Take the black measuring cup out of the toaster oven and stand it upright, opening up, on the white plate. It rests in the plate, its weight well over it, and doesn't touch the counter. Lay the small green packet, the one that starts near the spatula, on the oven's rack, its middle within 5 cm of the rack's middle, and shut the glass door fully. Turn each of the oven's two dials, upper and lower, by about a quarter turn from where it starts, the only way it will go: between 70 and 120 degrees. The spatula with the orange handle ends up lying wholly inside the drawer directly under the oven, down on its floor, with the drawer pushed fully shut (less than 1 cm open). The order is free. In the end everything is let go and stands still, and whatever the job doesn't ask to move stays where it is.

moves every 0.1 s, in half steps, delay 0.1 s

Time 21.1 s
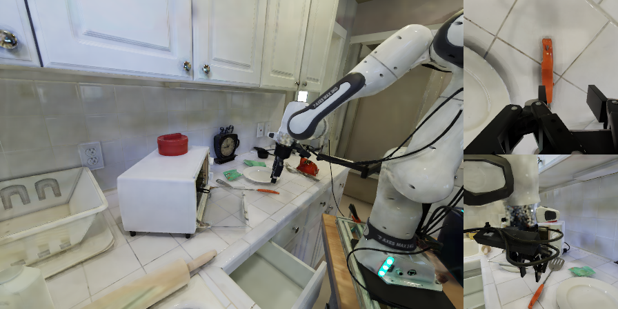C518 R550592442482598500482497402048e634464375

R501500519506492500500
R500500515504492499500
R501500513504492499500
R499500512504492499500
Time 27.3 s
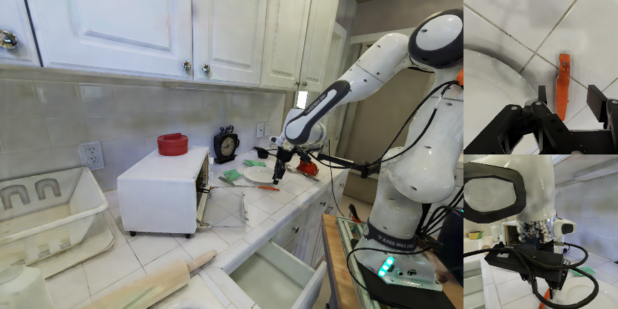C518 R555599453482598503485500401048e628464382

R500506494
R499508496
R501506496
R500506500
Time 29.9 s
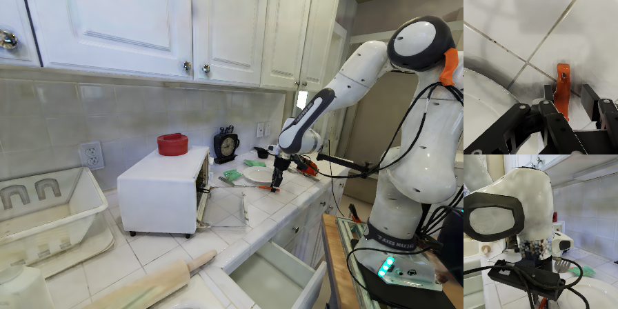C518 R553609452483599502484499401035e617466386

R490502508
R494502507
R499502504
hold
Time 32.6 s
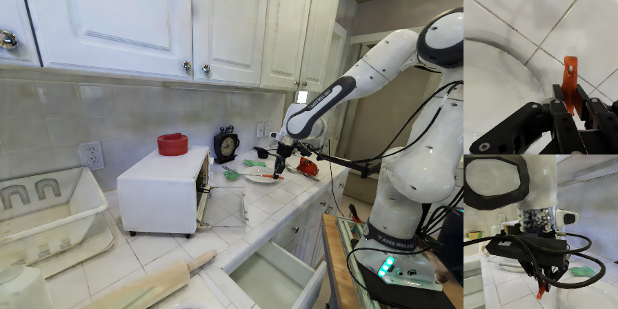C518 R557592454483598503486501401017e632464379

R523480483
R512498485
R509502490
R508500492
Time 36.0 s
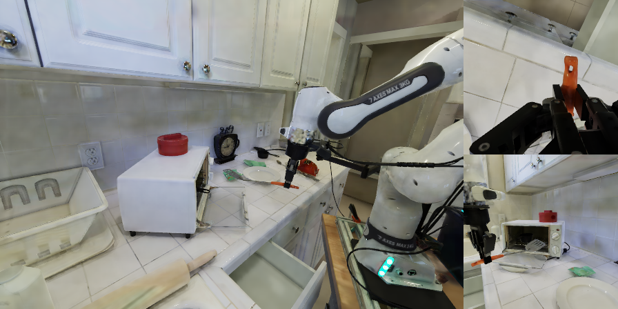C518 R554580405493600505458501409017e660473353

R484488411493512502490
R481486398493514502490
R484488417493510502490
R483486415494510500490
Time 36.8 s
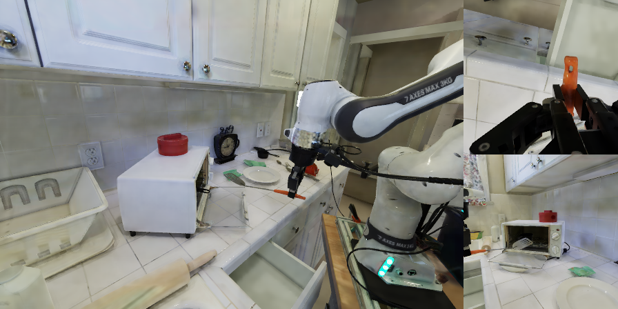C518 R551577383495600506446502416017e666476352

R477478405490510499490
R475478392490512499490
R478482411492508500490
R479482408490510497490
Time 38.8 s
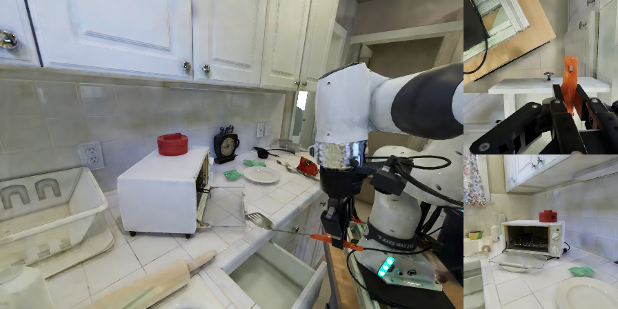C518 R561574328517597485427502431017e663474355

R557542432467500475490
R542564449469498477490
R524552463474498483490
R496562482478498490490
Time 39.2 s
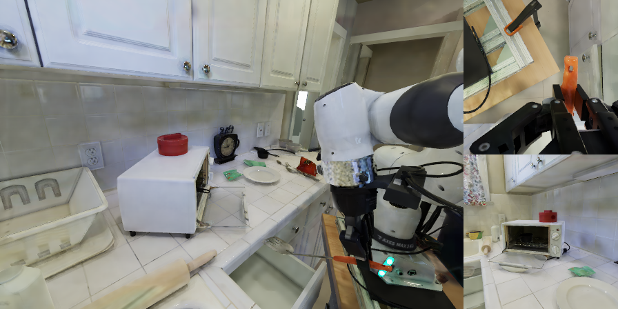C518 R570580321528593475427504432017e661472357

R475570493481500495490
R465578501482500497490
R458584512486500498490
R452586516488500499490
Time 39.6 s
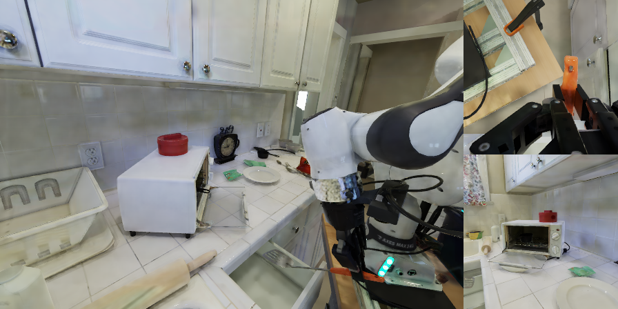C518 R569589323531591472427504432017e651469358

R449588520489500501490
R460566510491498502490
R456564517497496503490
R450564526502496507490
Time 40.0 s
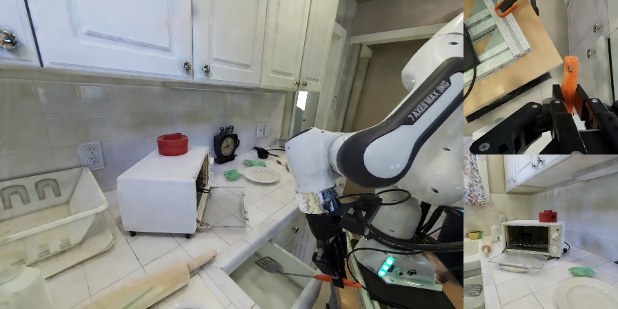C518 R564600328531590469426502433017e637465359

R439566534506496510490
R432566540507496512490
R427564543509496513490
R424562544511496513490
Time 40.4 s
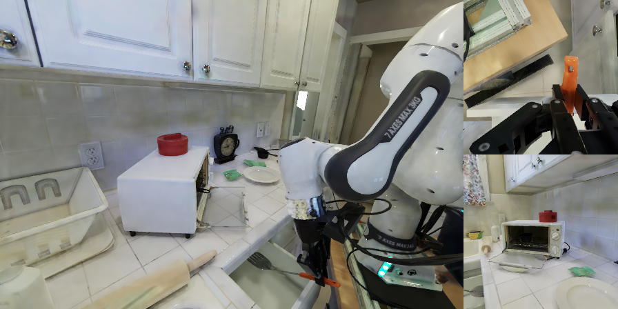C518 R558608336527593475427503432017e627465361

R442546524508498510490
R442546524510500511490
R437548529511500513490
R430552539515500514490
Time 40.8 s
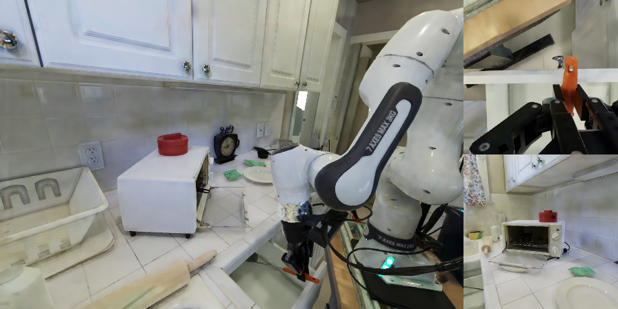C518 R550615343521596483428504431017e617465364

R444544525510500511490
R444550525510502511490
R441556528511502513490
R443554528509502513490
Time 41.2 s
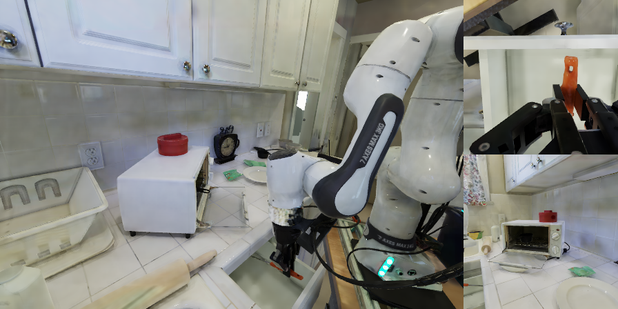C518 R543620350515599493428506431017e609466368

R443564528509502515490
R442570530510502515490
R457582515510502517490
R474590495508502517490
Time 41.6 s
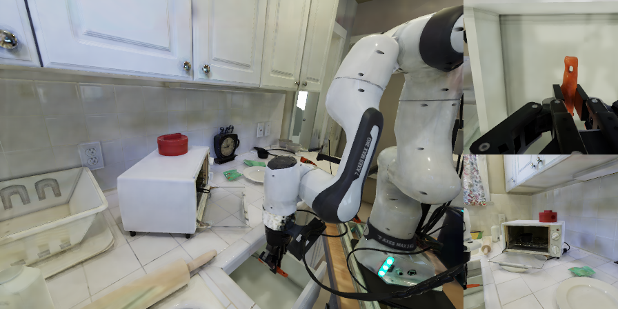C518 R536626358507600502428507431017e599469372

R490596477507500514490
R497596470505500514490
R496574474502500509490
R497568479502502507490
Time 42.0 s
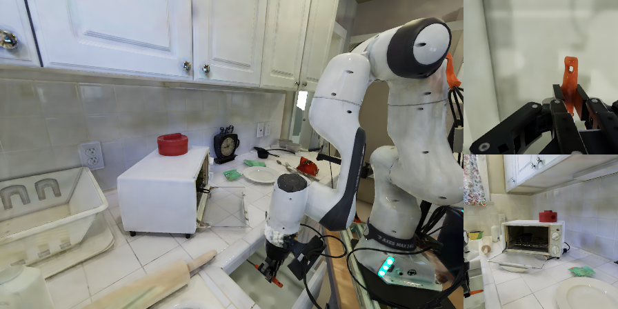C518 R535637358498600508428504431017e588474372

R496562484504502507490
R495552488502500507490
R497552489502500507490
R496548491500500506490
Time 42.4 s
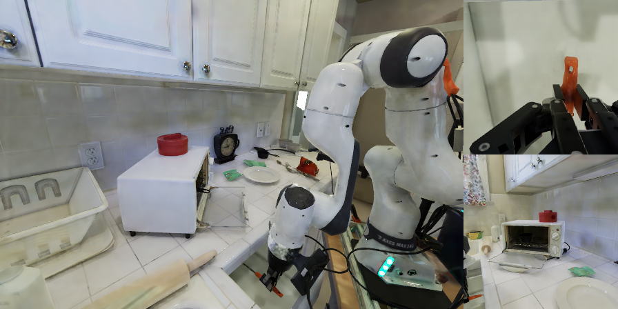C518 R535644356494599511427503432017e581479365

R496546493500498506490
R497540495
R497540497501498502490
R496538499501498502490
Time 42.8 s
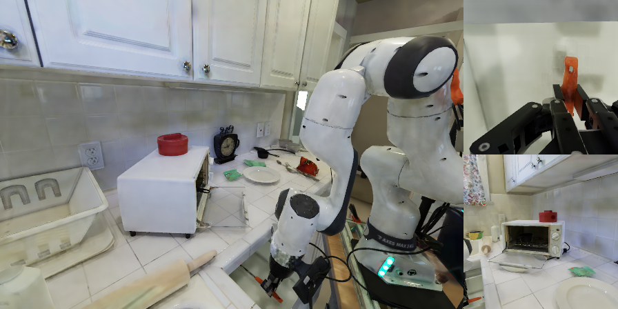C518 R536647355491599511427501432017e578483357

R496538501503498505490
R496536501e486560387
R496532501
R495526503e490540435
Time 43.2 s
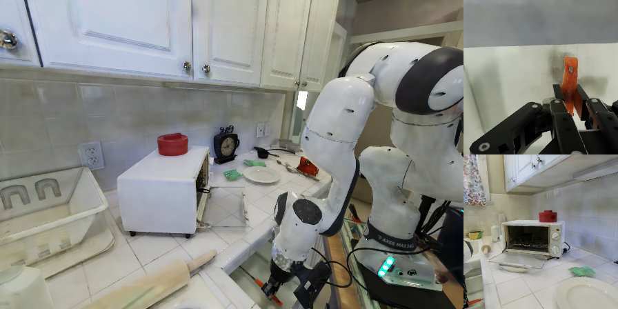C518 R536650355489599512427500432017e576487347

R492518506e491530456
R492512508e494524467
R492510506e495520472
R495508505e497518472
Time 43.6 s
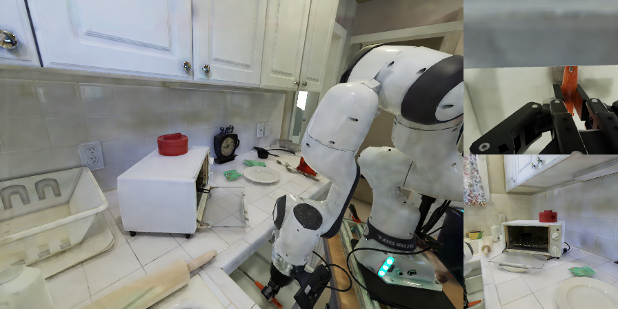C518 R536652355489599513427501432017e576489343

R497510503e497518472
R498508501e498514475
R498506499e501512480
Re502506484
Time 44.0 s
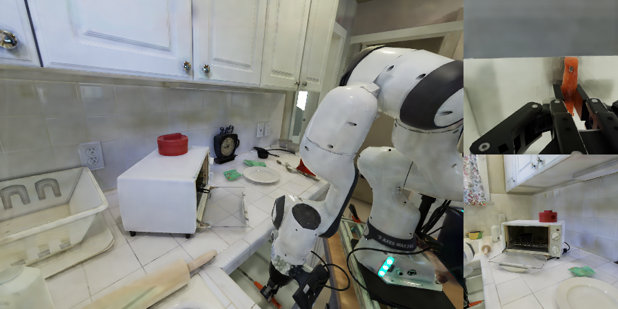C518 R535653355489599513427501431017e575491342

Re504504486
Re505502489
Re505500489
Re505500489
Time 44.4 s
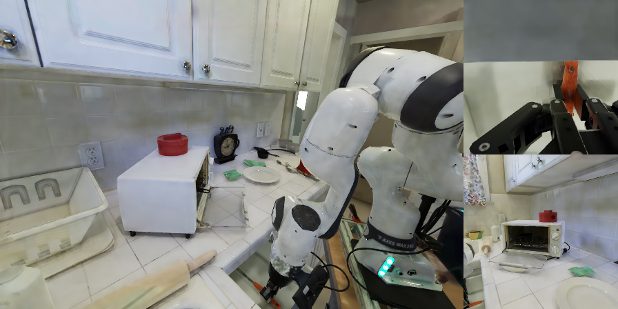C518 R535654355489599513428501431017e575491341

R504498501e505500489
R508498500e504500491
R508498500e505500489
R508498500e505500489
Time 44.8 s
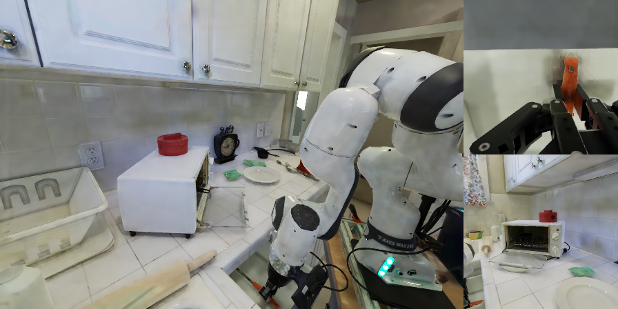C518 R534653355488598513428500431017e575491341

R506498500e505500489
R504498499e505500489
Re505500489
Re505500489
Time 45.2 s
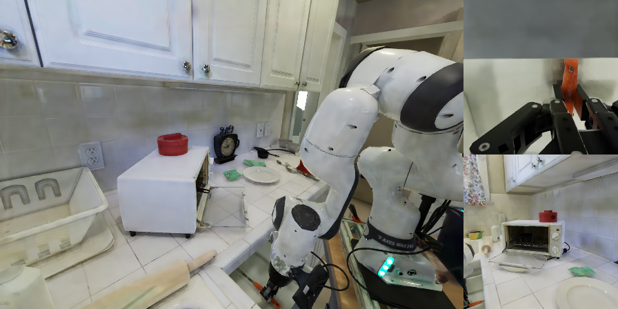C518 R535654355489599513428501431017e575491341

Re505502489
Re505502489
R496496499e505502489
R494496498e505502489
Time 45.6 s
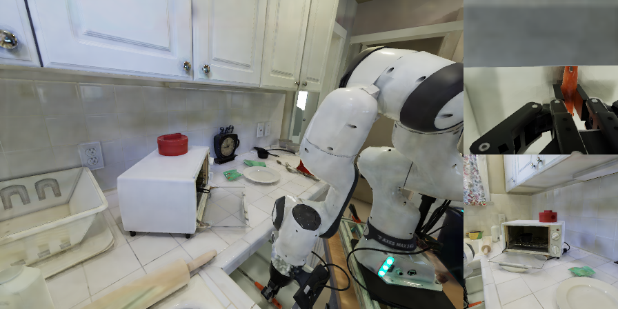C518 R536654355489599513427501431017e575491341

R494496498e505502489
R494498498e505502489
R494498500e505502489
R496500501e503504488
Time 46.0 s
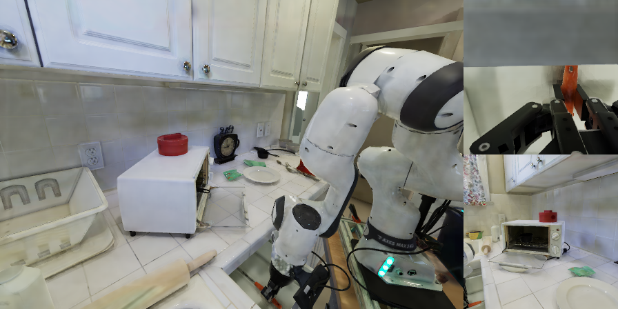C518 R536653355489599512427500431017e575491342

Re503504488
Re503504488
Re503504488
Re503504488
R499490502502500501517e508492502
R501480502502498501517e513478520
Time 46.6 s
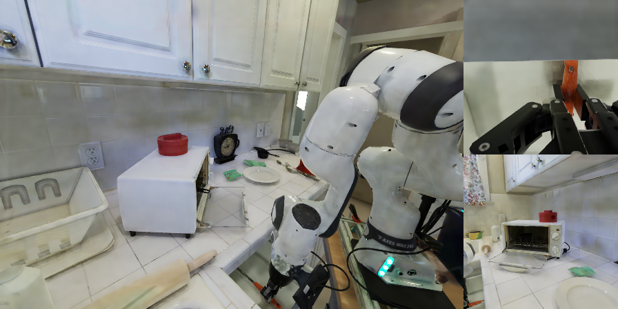C518 R535653355488599512427500431017e575491342

R503444503502494501517e538432582
R512410501502492501508
R516370502500488500500
R517338507499486502500
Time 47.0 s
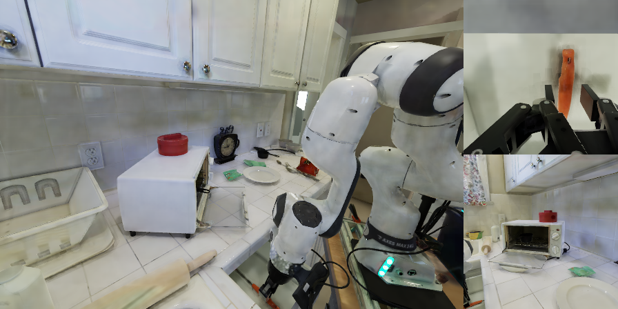C518 R533648354487598514429501429034e579485349

R538330496500484500500
R561336481502482501500
R587382459502484499500
R600428443502484499500
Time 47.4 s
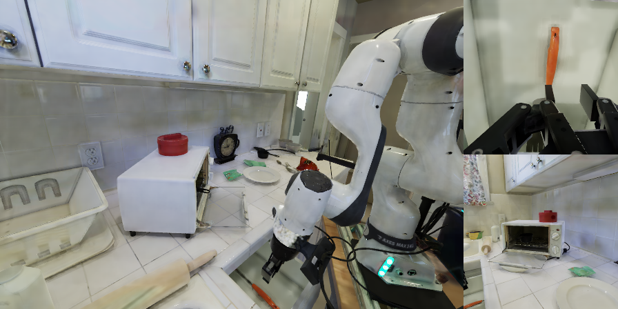C518 R533626352484598513434499425034e599470366

R600464442501486498500
R580486455501492496500
R566492461501496498500
R552494466502498499500
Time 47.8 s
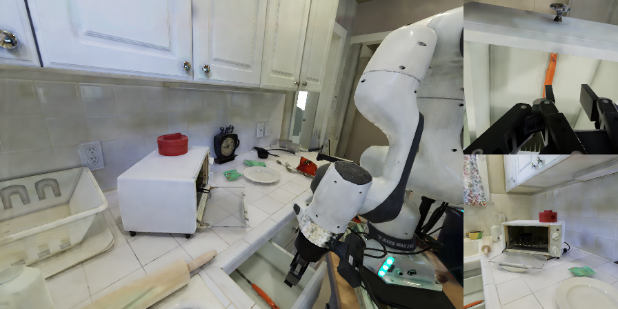C518 R545619344483598511441499420034e614465370

R548494467
R543494470502500499500
R538494475
R532494480500500500500
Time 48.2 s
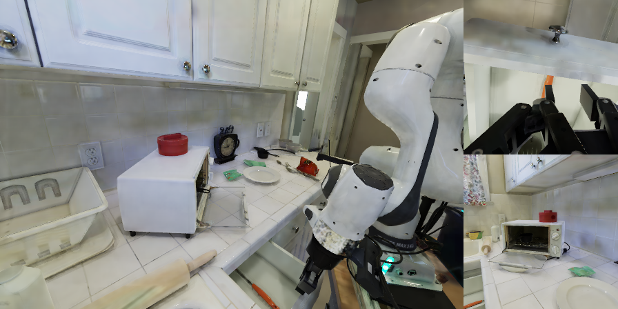C518 R550618339483598512443500418034e618464371

R529496485
R526496486
R526496486
R527496484502502499500
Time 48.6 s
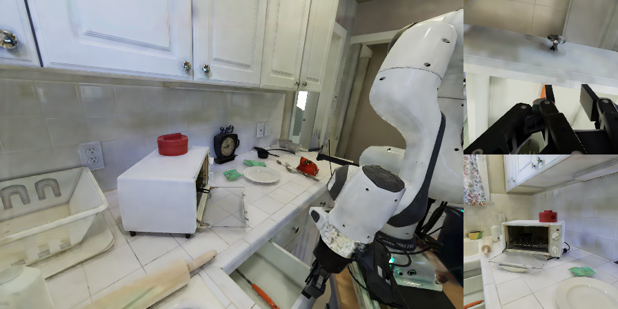C518 R553618337482598511444499417034e619464371

R524498488
R519498492
R516498496
R513498499
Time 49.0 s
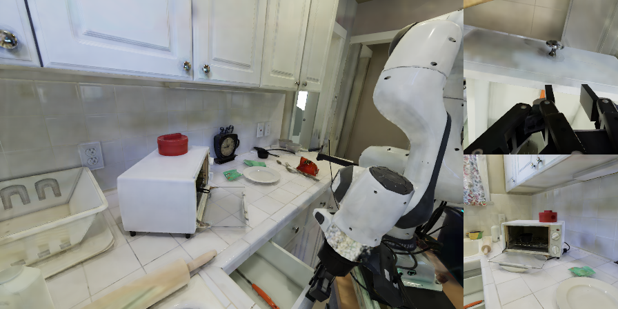C518 R554618335482598511444500417034e620464371

R513498499
R513500499
R511500499
R509498498
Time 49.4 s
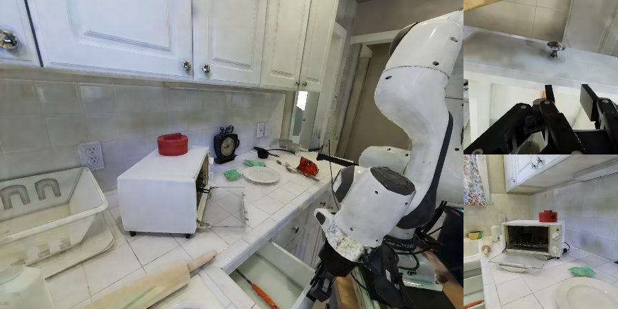C518 R555618335483598512443500417034e621464371

R504498499
hold
hold
hold
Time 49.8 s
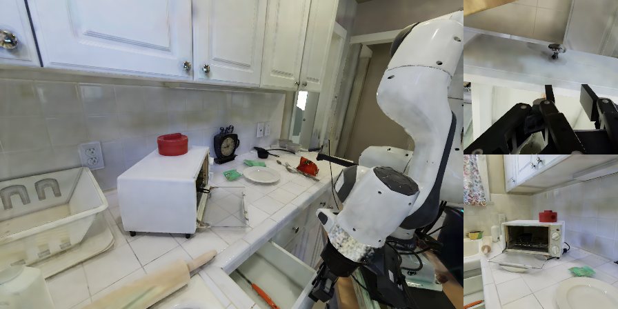C518 R556617335483598512443500418034e622464371

hold
hold
R518510480492500492466
R537520460486500482466
R546542450483496477470
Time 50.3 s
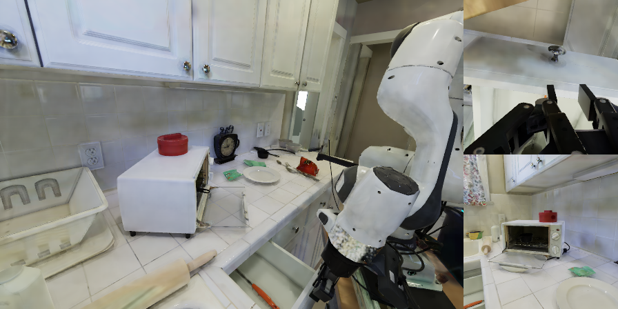C518 R557618334485598511442500419025e621464371

R544564450483494479480
R533576459486494482490
R519594476490496489500
R505606487495496495500
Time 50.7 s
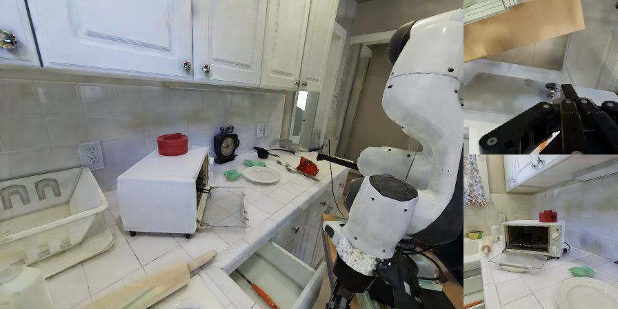C518 R566624326495600503442500419000e616465366

R495610495
R486612498
R480612499
R469596508
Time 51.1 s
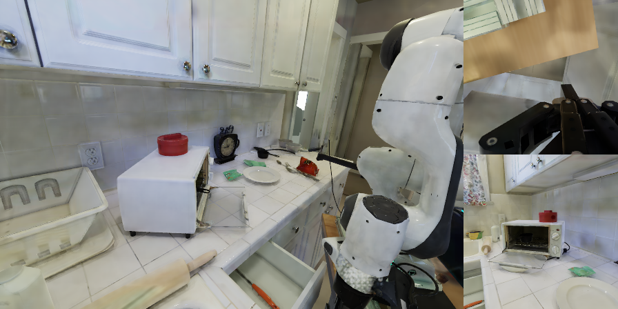C518 R568636325498600501442500418000e603470354

R460578518
R451554529
R446534533
R439520544
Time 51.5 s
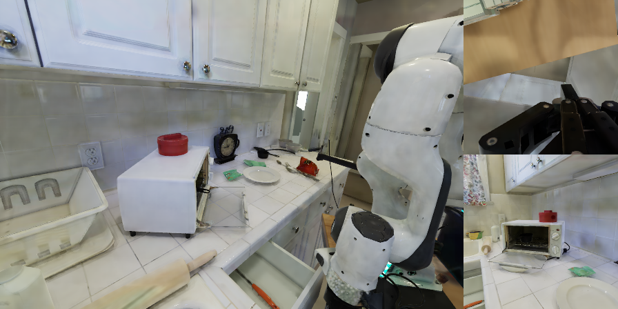C518 R566645328498600503442501419000e593477344

R432512554499496504500
R424508567504494509500
R420508576507494514500
R418510576508494517500
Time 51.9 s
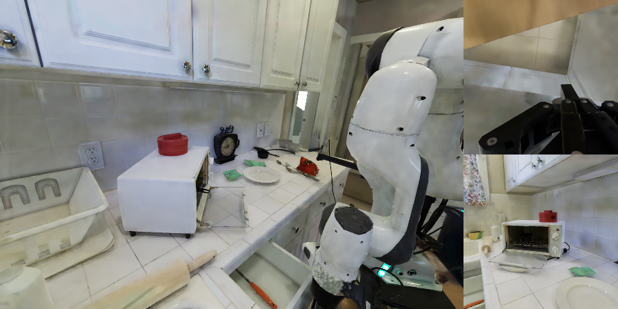C518 R559645334496600504441501419000e590478345

R413510579512492518500
R411512580513492520500
R405510585515492521500
R400510590517492523500
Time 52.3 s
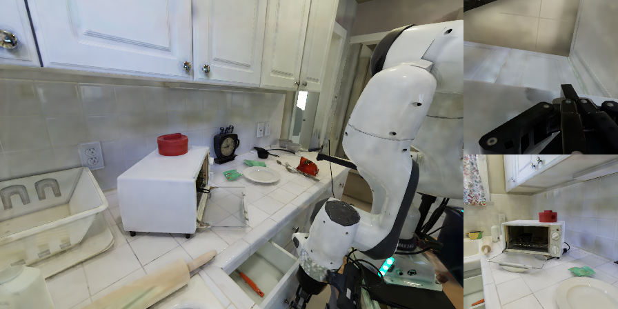C518 R550645343490599508441500419000e590480341

R397510593517492523500
R399510591517492523500
R414510575514492518500
R420510568514492516500
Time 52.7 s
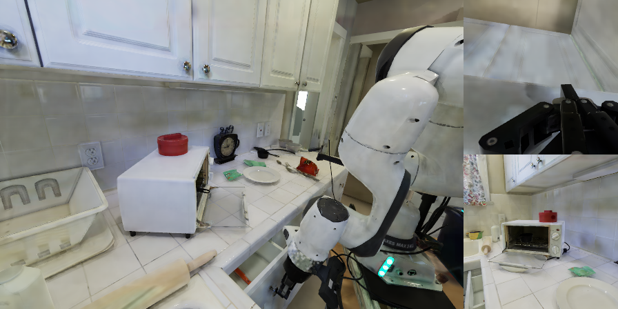C518 R541645353481597513441500420000e588484335

R428508560512492516500
R434506555510492515500
R437504552511492513500
R443504545510492511500
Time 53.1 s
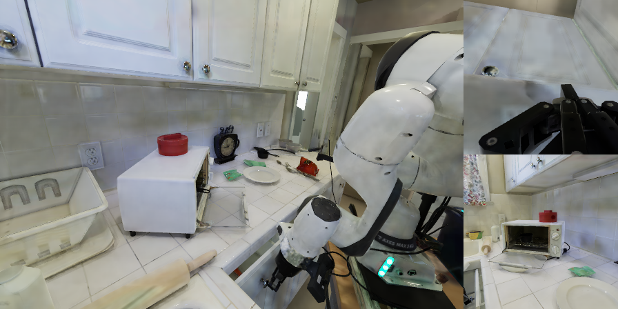C518 R536646359477596516440499420000e586489331

R448502542508492508500
R451502539508490508500
R451500539506490508500
R451500539504490507500
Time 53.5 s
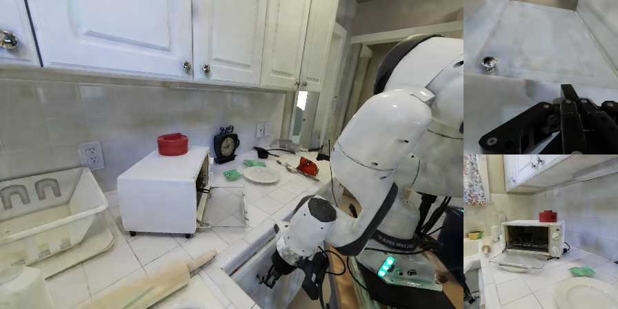C518 R533646362475595518440500420000e585491329

R451500539504492507500
R453500535505492505500
R458500532505492505500
R462500527503490505500
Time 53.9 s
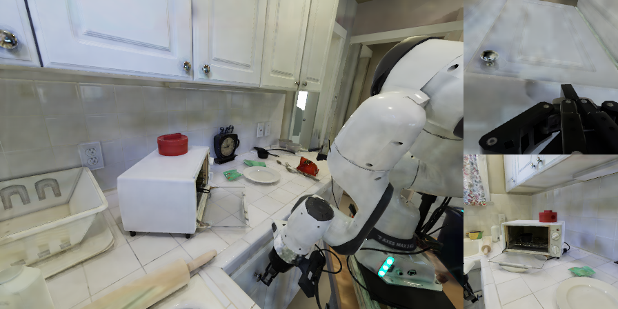C518 R531646363475595519440500420000e584492329

R465500524503490505500
R465500524503490505500
R465500522503490505500
R468500520503492505500
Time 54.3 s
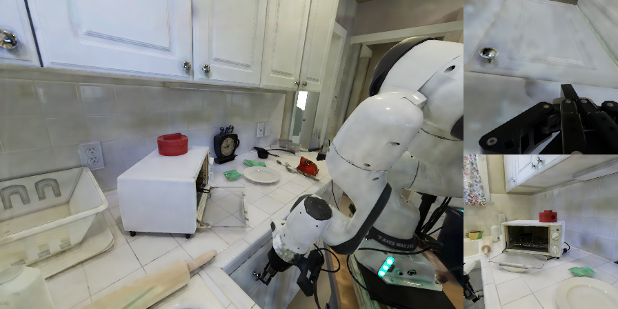C518 R530646364474595519441500419000e583492329

R476500514503494503500
R486500507
R491500502
R493498502
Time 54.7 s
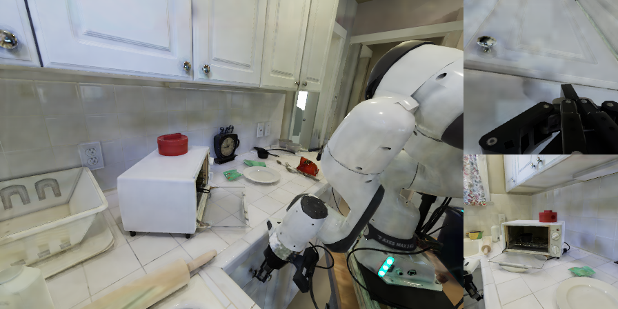C518 R527647366472594519444500417000e581494329

R493498502
R493496502
R493496502
R493496502
R493496502
R493496502
R493496502
R493496502
R505488489493506494540
R519478476489512487540
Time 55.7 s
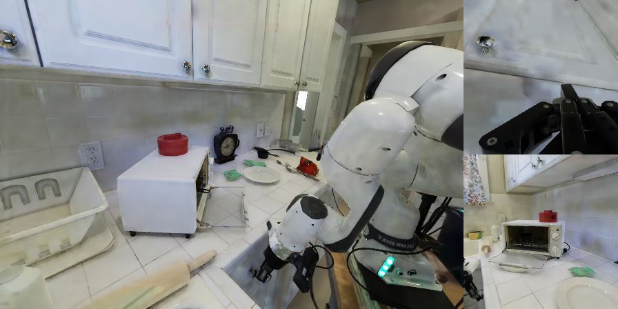C518 R527647366472594519444500417001e581494330

R524470471484516481540
R531462469483520479540
R537456462481520478540
R542454457480520480540
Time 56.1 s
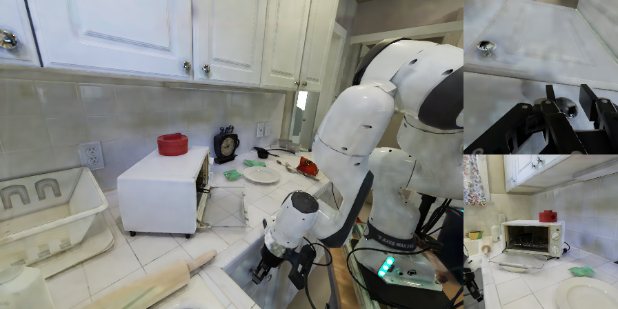C518 R527646366479596516440500420037e579488341

R545440456482518481540
R544428458486518482536
R543400464491516485527
R544378468495516488517
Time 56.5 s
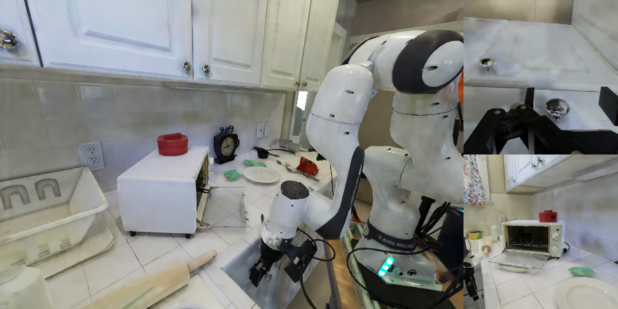C518 R528640362487599509433498426075e584478359

R548358475502512494508
R556348477506508500500
R560342483509506504500
R561342487511506507500
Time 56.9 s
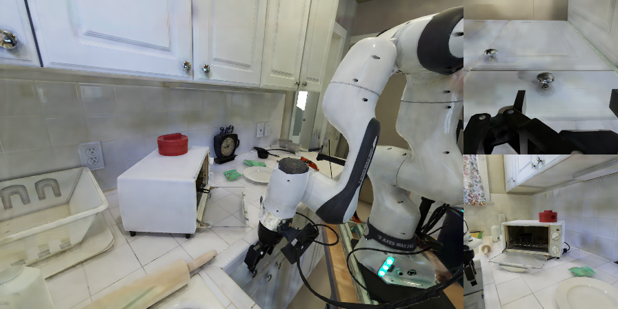C518 R525622361488599511429499429088e601469369

R563388488509506504500
R561434487506504502500
R562476485
R558500484502504494500
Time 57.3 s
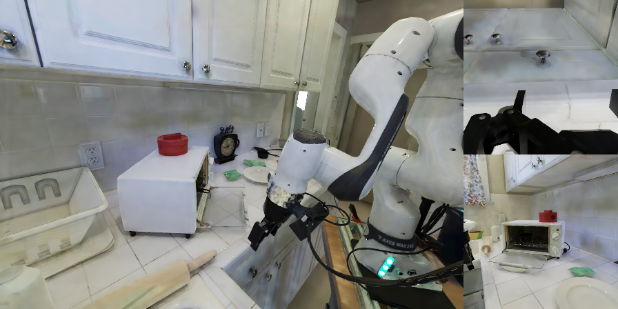C518 R526605361483598514428497430088e620464375

R554506485502504492500
R550506484504504493500
R539502483
R526496486
